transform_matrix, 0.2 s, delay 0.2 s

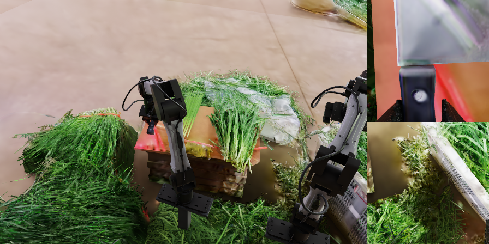R 273 -258 315, 49 -1 -87, -2 -100 1, 94. L 298 486 64, 16 9 -98, 21 -98 -6, 29. Camera -621 -27 976, 70 27 -65, 36 -93 0
right matrix: 0.871 -0.016 0.491 0.273 -0.011 -1.000 -0.014 -0.258 0.491 0.007 -0.871 0.315; gripper: 0.094
left matrix: 0.966 0.208 0.155 0.298 0.195 -0.976 0.093 0.486 0.171 -0.059 -0.983 0.064; gripper: 0.029

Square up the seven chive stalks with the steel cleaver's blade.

right matrix: 0.871 -0.016 0.491 0.273 -0.011 -1.000 -0.013 -0.258 0.491 0.006 -0.871 0.315
left matrix: 0.974 0.182 0.135 0.288 0.167 -0.980 0.112 0.494 0.153 -0.086 -0.984 0.038; gripper: 0.000
